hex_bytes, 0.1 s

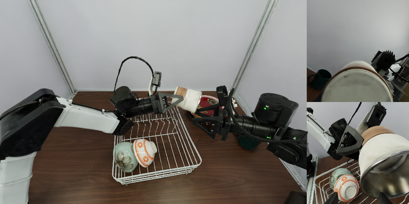R 141 319 314, -91 11 39, 40 16 90, 51. L 89 294 377, 96 -29 0, -18 -60 -78, 64. Camera 582, 0 63 77, 100 0 0

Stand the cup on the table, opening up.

8038087FD800800800DFF8008008008008008005A9
